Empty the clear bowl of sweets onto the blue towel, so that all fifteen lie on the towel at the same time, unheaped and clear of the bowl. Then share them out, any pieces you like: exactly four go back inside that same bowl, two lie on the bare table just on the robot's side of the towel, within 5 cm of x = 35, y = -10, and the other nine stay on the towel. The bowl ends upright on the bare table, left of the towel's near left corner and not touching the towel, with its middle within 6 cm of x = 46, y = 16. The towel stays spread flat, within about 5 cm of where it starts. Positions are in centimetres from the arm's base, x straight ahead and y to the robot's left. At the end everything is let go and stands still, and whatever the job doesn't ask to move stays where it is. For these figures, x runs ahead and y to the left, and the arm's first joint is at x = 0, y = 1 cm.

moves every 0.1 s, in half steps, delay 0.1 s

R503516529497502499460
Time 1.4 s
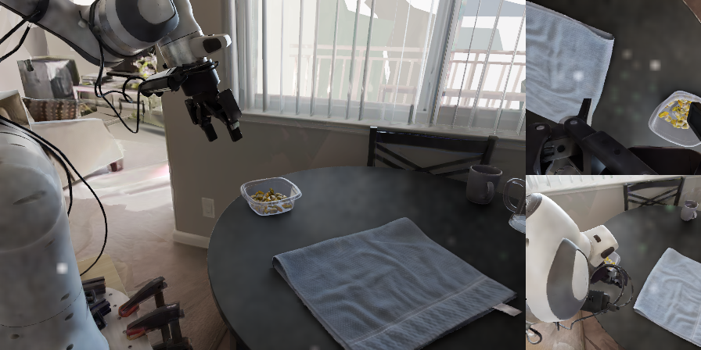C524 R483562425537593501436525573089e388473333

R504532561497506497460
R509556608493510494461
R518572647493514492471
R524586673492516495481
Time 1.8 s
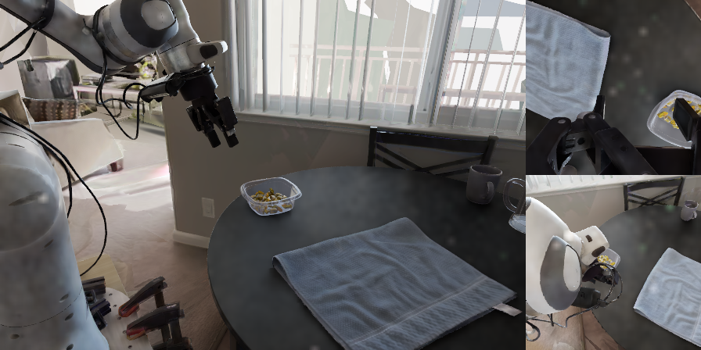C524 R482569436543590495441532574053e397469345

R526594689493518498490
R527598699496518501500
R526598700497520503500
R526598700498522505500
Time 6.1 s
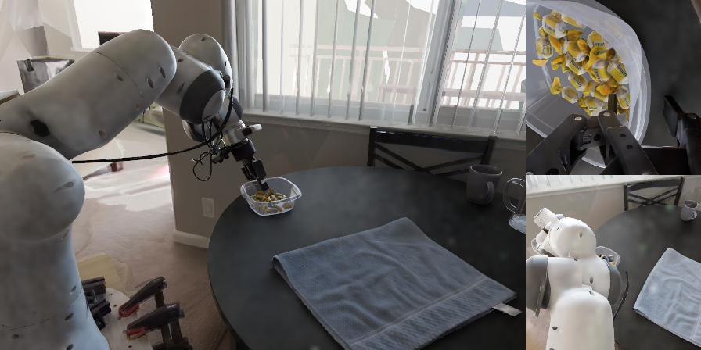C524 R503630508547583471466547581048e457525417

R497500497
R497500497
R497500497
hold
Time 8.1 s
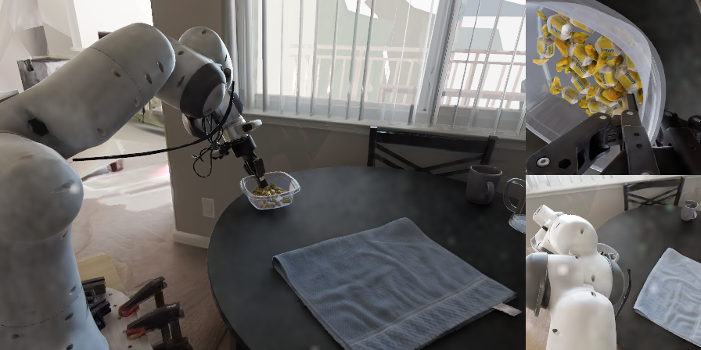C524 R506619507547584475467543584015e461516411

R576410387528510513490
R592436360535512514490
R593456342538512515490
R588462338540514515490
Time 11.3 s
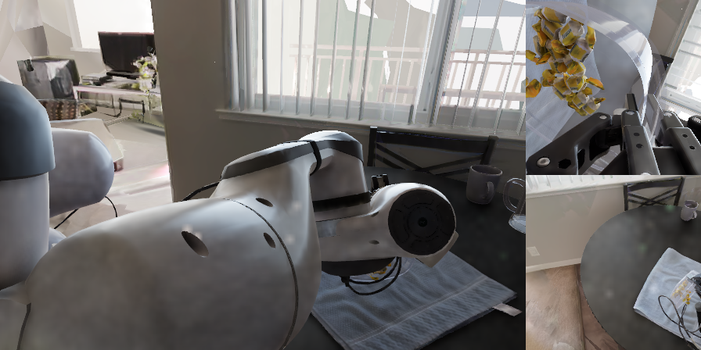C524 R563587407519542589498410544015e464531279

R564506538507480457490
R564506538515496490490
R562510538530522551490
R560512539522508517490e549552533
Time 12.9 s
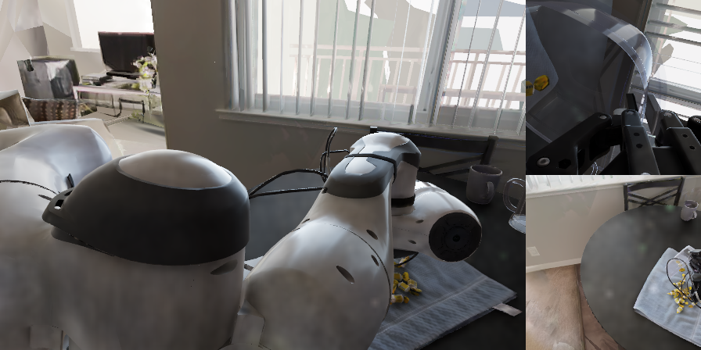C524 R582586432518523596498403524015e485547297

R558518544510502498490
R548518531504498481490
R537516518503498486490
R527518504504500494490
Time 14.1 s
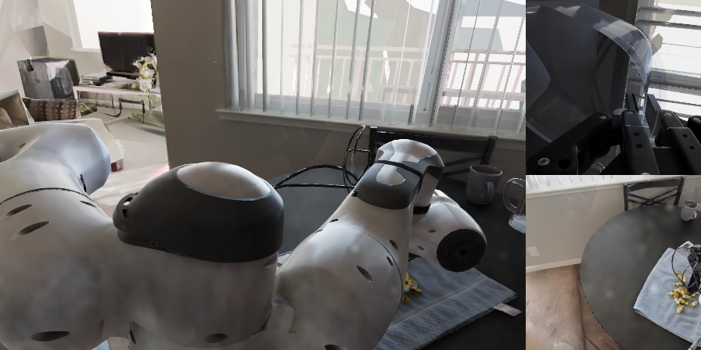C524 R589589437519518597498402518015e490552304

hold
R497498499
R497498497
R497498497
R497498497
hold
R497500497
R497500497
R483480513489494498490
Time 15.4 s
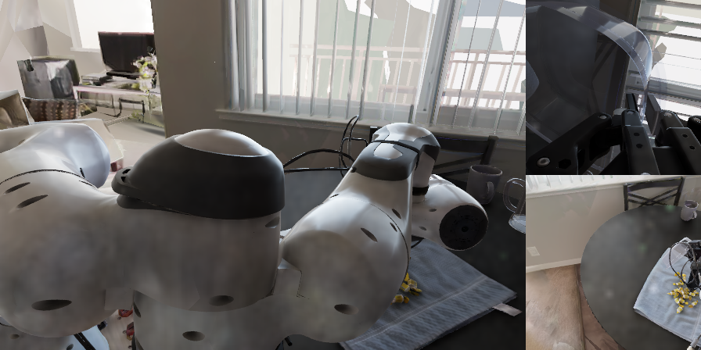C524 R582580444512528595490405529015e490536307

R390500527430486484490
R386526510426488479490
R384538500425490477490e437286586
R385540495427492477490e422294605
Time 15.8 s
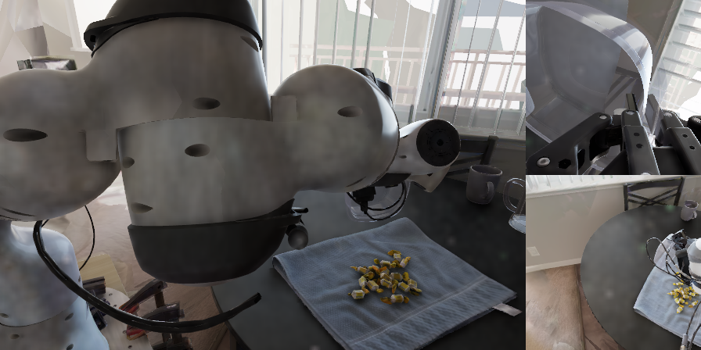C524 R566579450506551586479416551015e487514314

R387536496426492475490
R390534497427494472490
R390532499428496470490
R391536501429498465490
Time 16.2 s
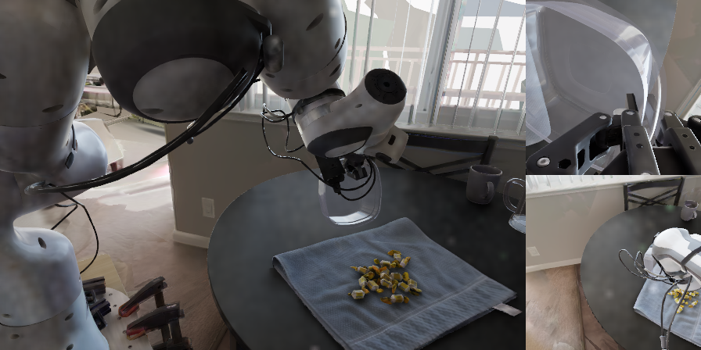C524 R548585453504574567467438571015e477491330

R389540502428498463490
R390544504432498462490
R425524501451502467490
R429520506457502467490
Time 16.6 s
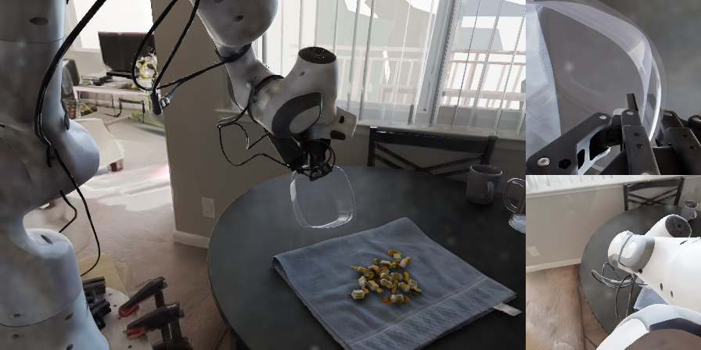C524 R529593455515592536457473586015e460475353

R453512501471502475490
R431536509465500475490
R440536510474500482490
R414556520464500479490
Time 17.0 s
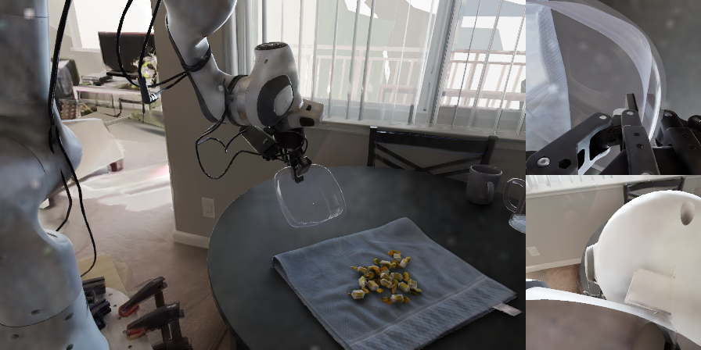C524 R522596455525594522455491589015e450472364

R392570526456500476490
R376584533447500473490
R368588547445498470490
R369594555445498470490
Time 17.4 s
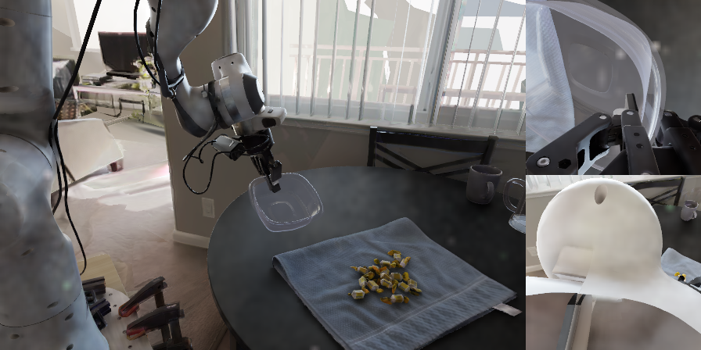C524 R505605456537593496457521588015e447473373

R394606554454498475490
R416616549462498480490
R456620541477498490490
R482618531488498496490
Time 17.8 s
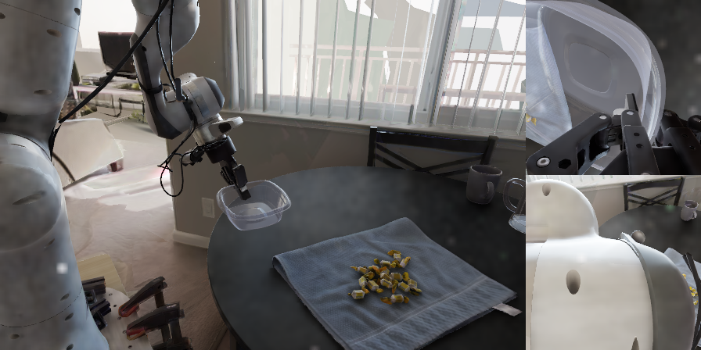C524 R488617461549584476461546580015e449481386

R499602524494498500490
R503584520e530554551
R499560520e517540538
R492542523
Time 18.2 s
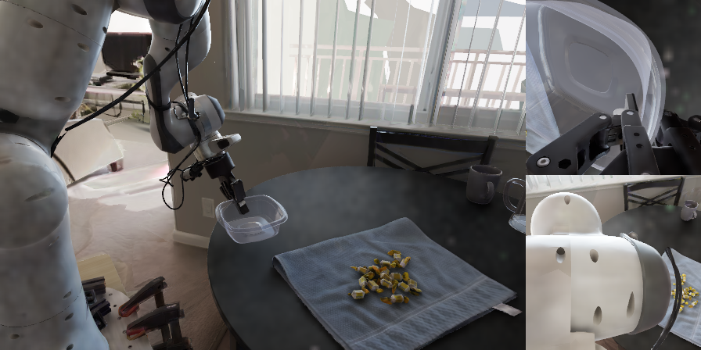C524 R490625461548583473462548579015e453486392

R485532523502494499490
R484528521502494499490
R489528515
R493522509
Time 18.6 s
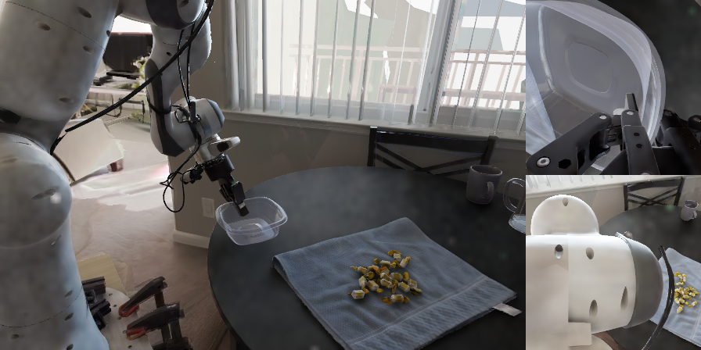C524 R489627463550583474461548579015e453488394

R498514505
R501506504
hold
hold
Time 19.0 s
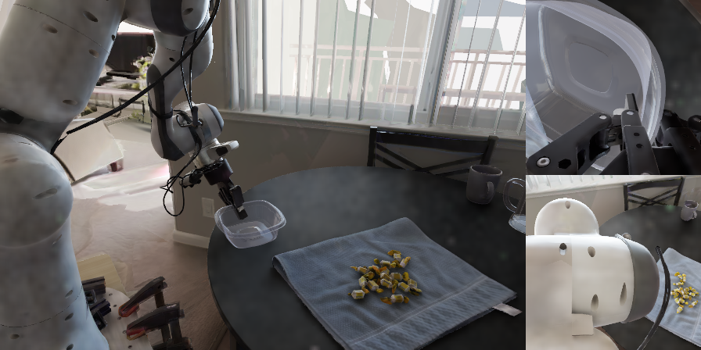C524 R489630464549583474461548579015e454490396

R499496498
R499496496
R499496496
R499496496
R499496496
R499496496
R499496496
R499496496500500500530
R499496496500500500530
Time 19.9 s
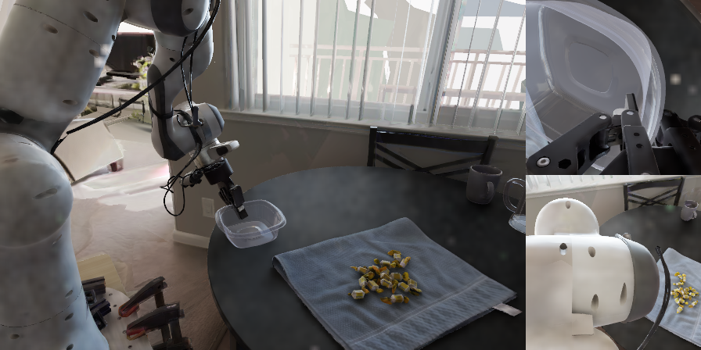C524 R489629464549583475460547579015e454490396

R499496496500500500530
R499496496500500500522
R498498494500500500513
R499500496
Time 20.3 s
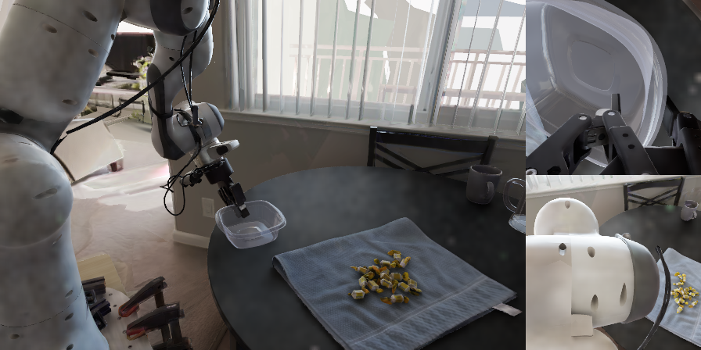C524 R489629464550583475461547579045e454489395

R484472504
R471442513
R481402507503508503500
R498370494501516504500
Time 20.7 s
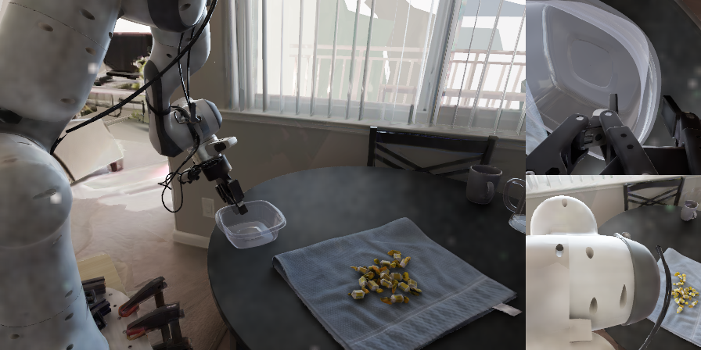C524 R486624466549584476461545580045e452486393

R556376461504530505500
R604396436507540508500
R636422418508546510500
R648440411509550513500
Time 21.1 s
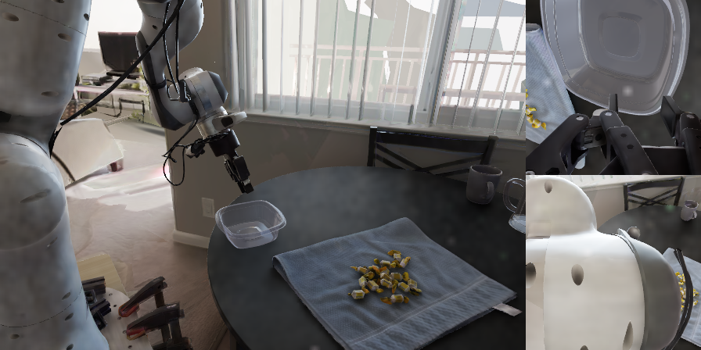C524 R501605458541586471479540589045e450479383

R646448418512550515500
R642448430515548516500
R642444439517548515500
R644444445517548515500
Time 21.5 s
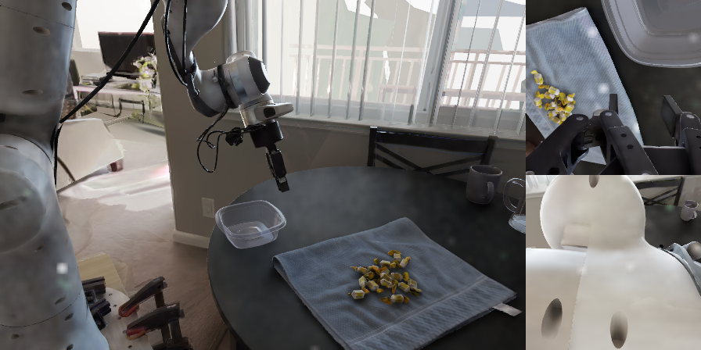C524 R521598446530590468499533594045e452476376

R644444445517548515500
R646444444515550516500
R646448446513550517500
R648454450514550518500
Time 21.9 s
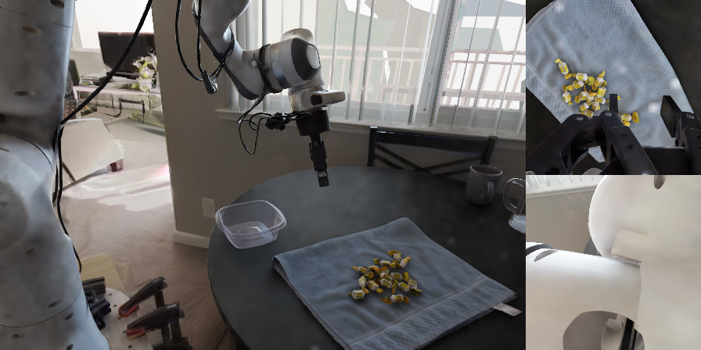C524 R544587433519594471524525594045e458477371

R649460453514550520500
R652462454516550520500e600576515
R633472466514542518500e595578519
R610482479513532517500
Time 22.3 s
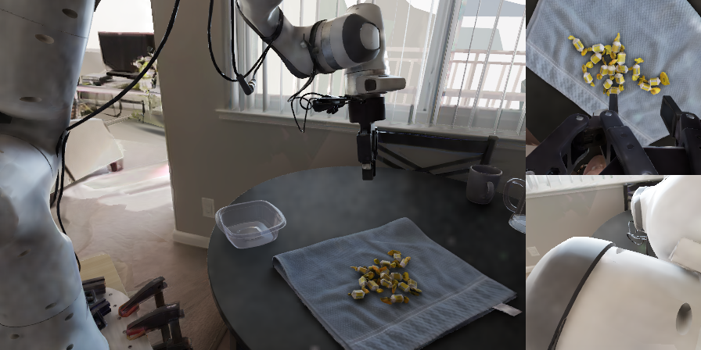C524 R568577421506597475549519585045e467483369

R567498502508518514500
R534508517505508513500
R511514524502502512500
R502514523502500510500
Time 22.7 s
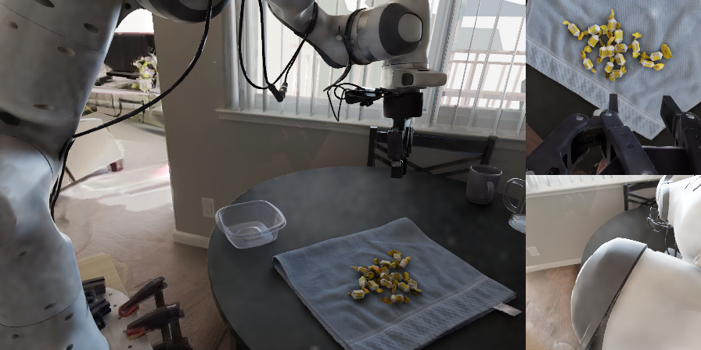C524 R575576419503597478554517582045e473487370

R497512520501498508500
R496512519499498509500
R500508517500498506500
R506502510
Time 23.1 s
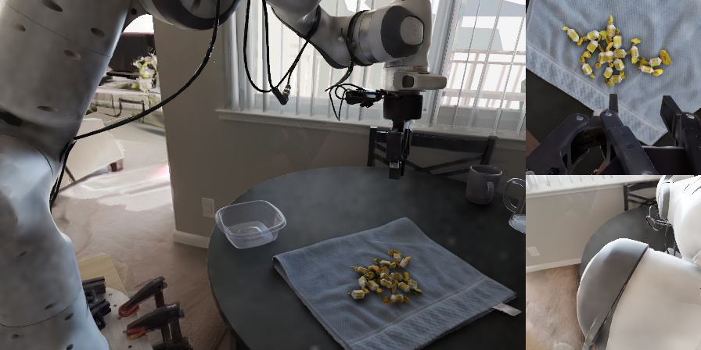C524 R573577421499597478553519583045e474489371

R508498503
R507496497
R503496497
hold
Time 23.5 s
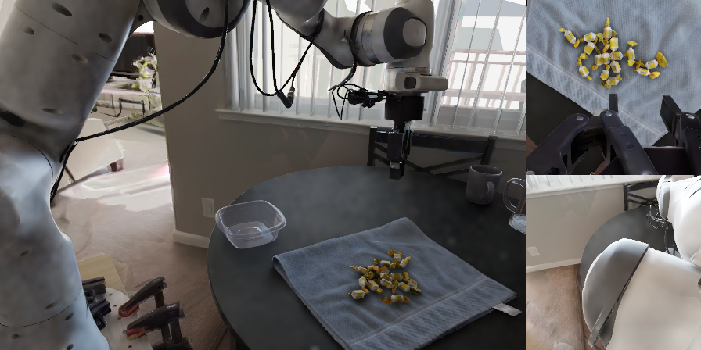C524 R575577422499598478553519583045e476491372

hold
hold
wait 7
R490528485506514498482
R482556470509528496482
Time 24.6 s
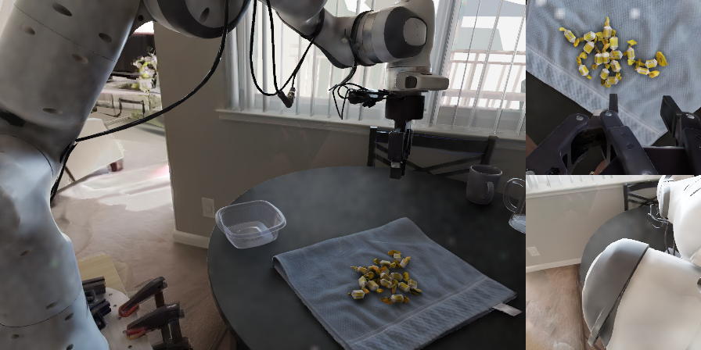C524 R574578422498598478553519583043e476490371

R472598451519548493484
R462626435524564489493
R453642424527572487500
R446646420527576487500
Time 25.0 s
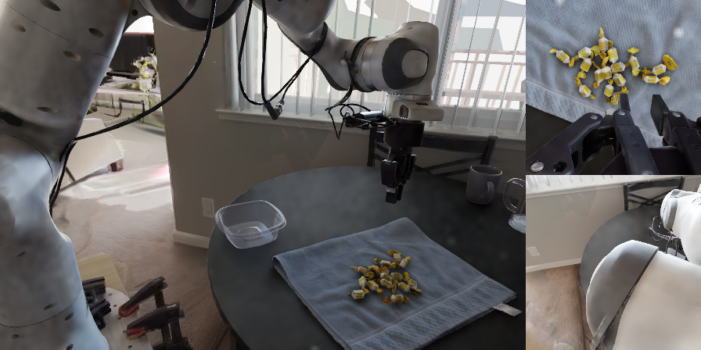C524 R572596415497599489574510567027e475488367

R450630438522560490500
R458610458516542492500
R470588484509524495500
R484576502507514495500
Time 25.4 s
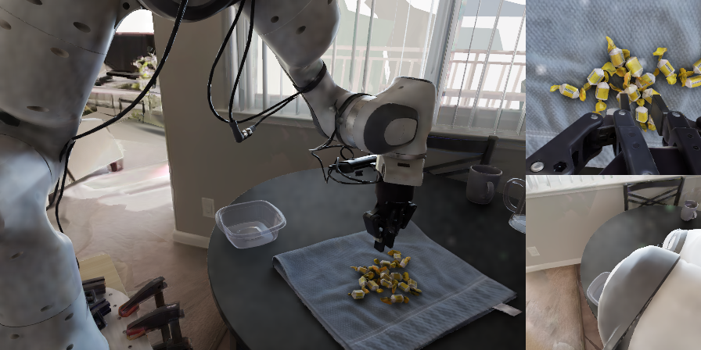C524 R566615405498600498588503547027e476488363

R496564512505508496500
R503556514505504496500
R507544512503504497500
R509534512
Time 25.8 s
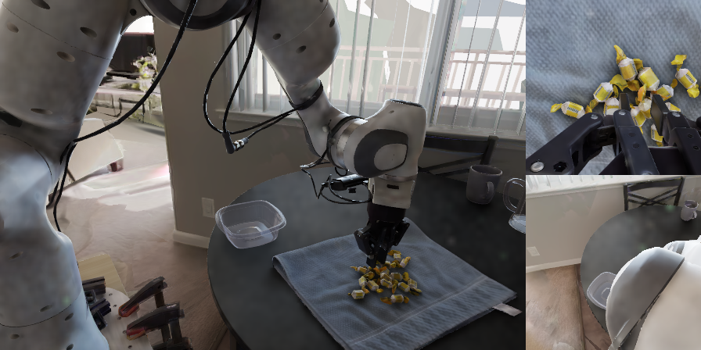C524 R565624405498600499589502545027e478490363

R509522512
R511512511
R511508513
R511506513
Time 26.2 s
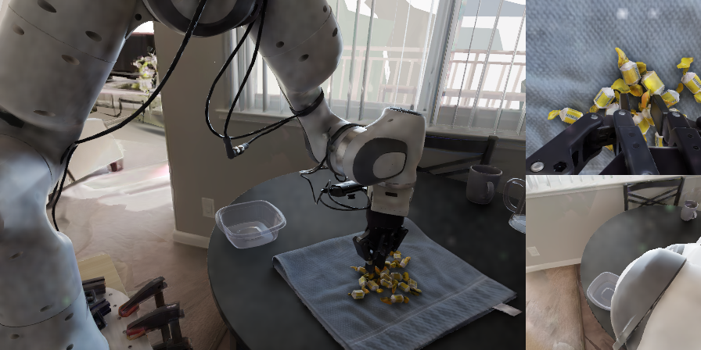C524 R564626405497600499589503545027e479491364

R511506513
R511506513
R508506510
R507506506
R506504504
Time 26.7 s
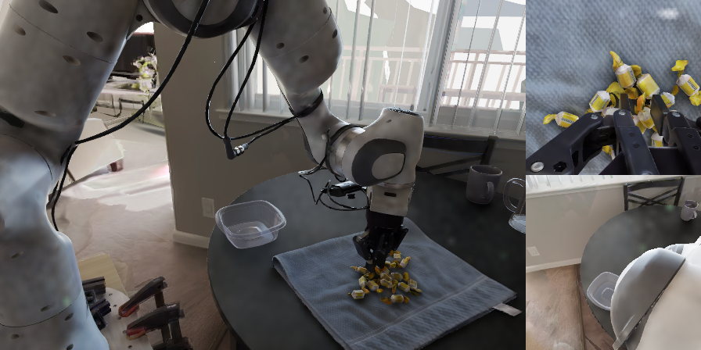C524 R565626406499600500590501544027e479491364

R505502502
R504500500
hold
hold
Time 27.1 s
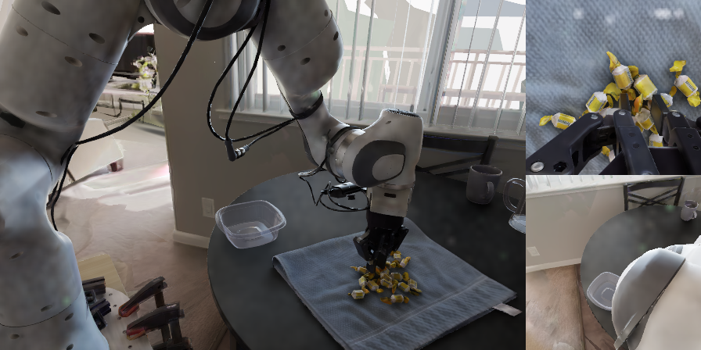C524 R566627406500600500590500544027e479492364

hold
hold
hold
R497502499500500500473
R497504499500500500473
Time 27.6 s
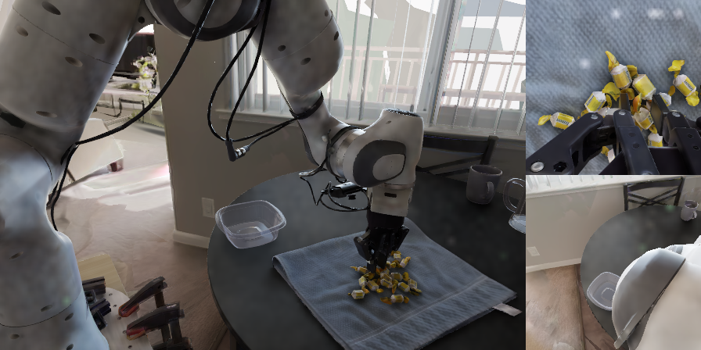C524 R566627406500600500590500544025e479492364

R497506499500500500475
R497506499500500500485
R498504501500500500495
hold
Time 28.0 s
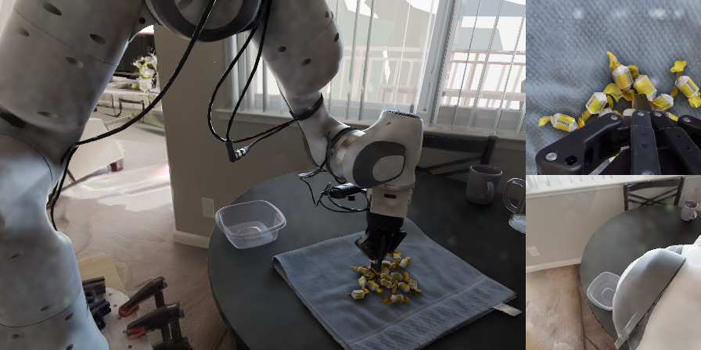C524 R566627406499600499590501544000e480492364

R498486501
R497472503
R493438505
R485404506
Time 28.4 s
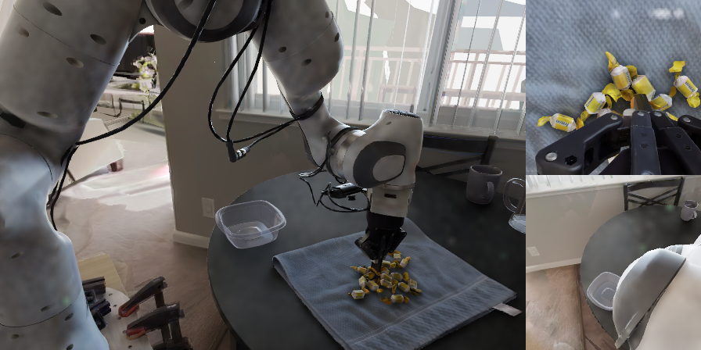C524 R567625407501600500590499544000e478490364

R461404476498478501500
R436414445499456503500
R412448410500432504500
R398474385498420505500
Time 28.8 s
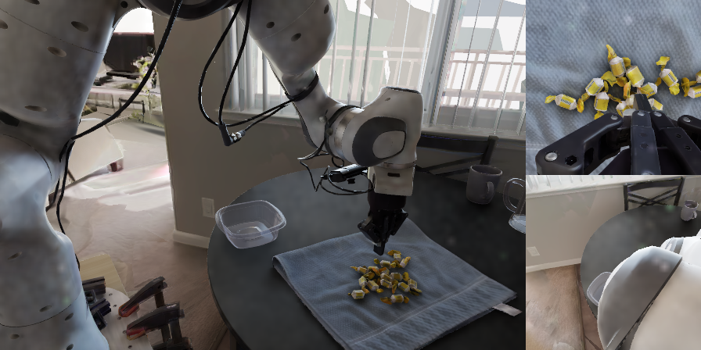C524 R562614402501600499578500562000e472484360

R393494378500414504500
R395504382501412502500
R413520413502432499500
R433532444502454499500
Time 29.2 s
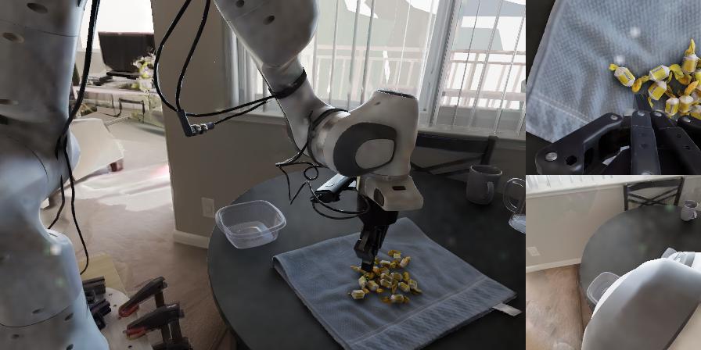C524 R552616388499600499552501585000e467479354

R455544472500474500500
R470552488500484500500
R483548494500490500500
R490546495502492499500
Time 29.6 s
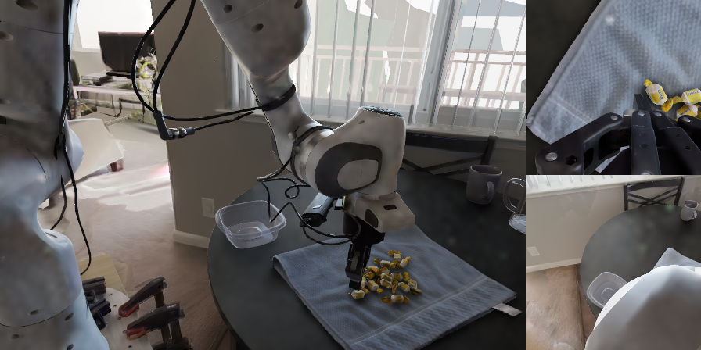C524 R548623385499600500544501590000e467479352

R493530494
R495518493
R495506491
R496500491
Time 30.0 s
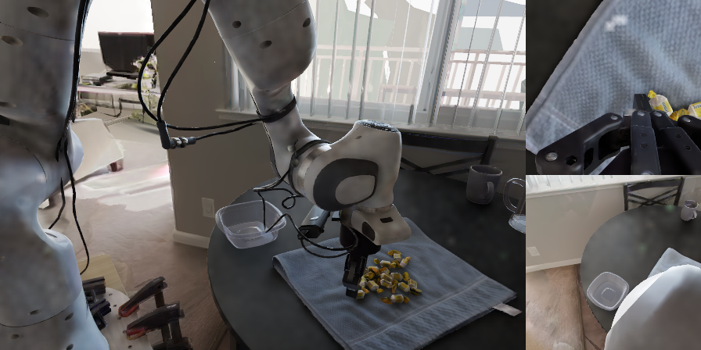C524 R547627385499600500543500590000e470481352

R496500491
R496500491
R495500491
R493500494
R495498498
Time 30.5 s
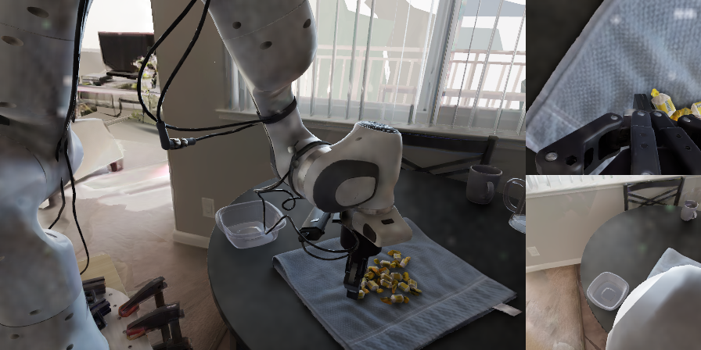C524 R547627384500600500542500591000e470481352

R496496500
R498494501
R497494499
R497494499
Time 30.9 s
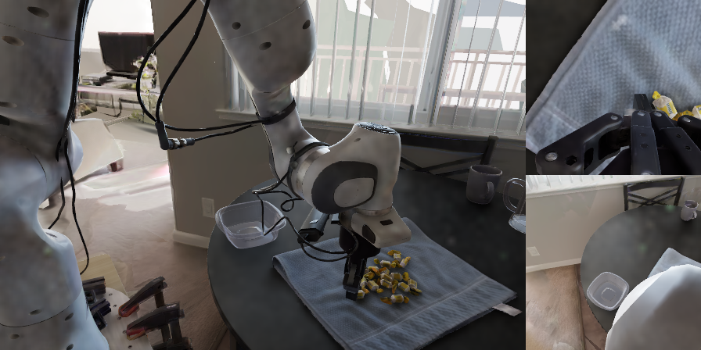C524 R547627384500600500541500591000e470481352

R497496499
hold
hold
hold
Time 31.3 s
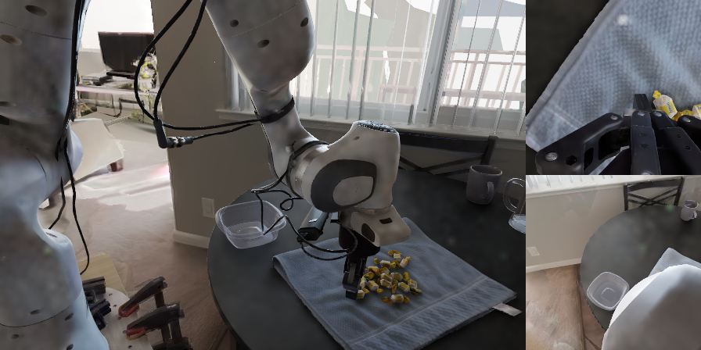C524 R547627384500600500541500591000e469480352

hold
hold
R502480506500502500530
R505458509500502500530
R525444542493502503528
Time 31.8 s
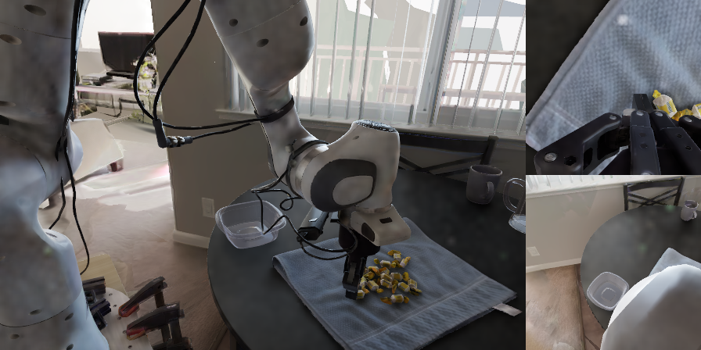C524 R548625385501600500541500591016e468480354

R541436572486500508519
R565450612479502512510
R586470634473504515500
R592508627471504513500
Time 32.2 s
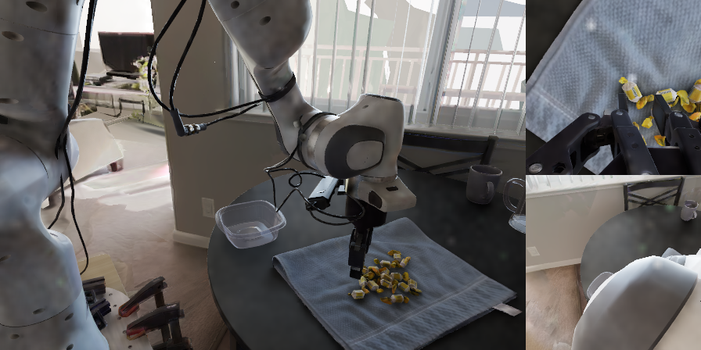C524 R552615397497600493540508591030e469481358

R594544612473506513500
R575580566480506510500
R558600527488506507500
R540592499491506505500
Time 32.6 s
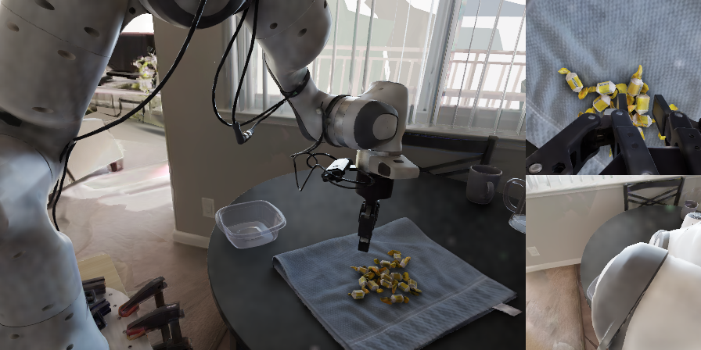C524 R560619412493598483539518590030e477490367

R531574490493506505500
R526548494496506501500
R522534500496506500500
R520522501497504499500
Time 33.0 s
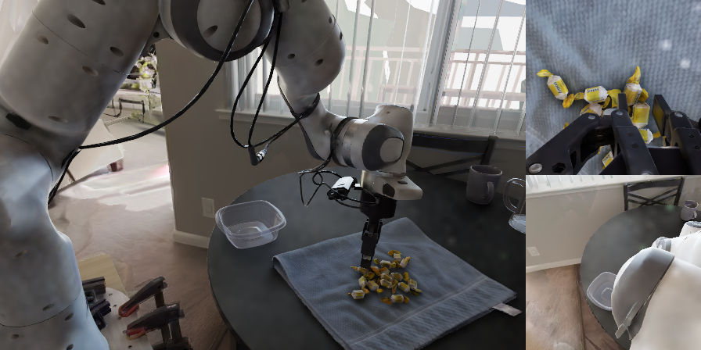C524 R562628411491598482539520590030e482497369

R518516502
R517514500
R515514501
R515514501
